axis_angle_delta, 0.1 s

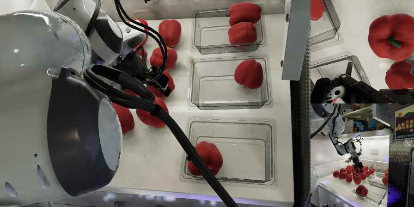R 523 -38 110, -6 -37 -93, 47 81 -35, 87. Camera -34 -200 848, 57 18 -80, 1 -98 -21

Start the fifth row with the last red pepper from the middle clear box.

position: 0.9 -3.5 0.9; rotation: 0.08 0.68 0.73 3.8
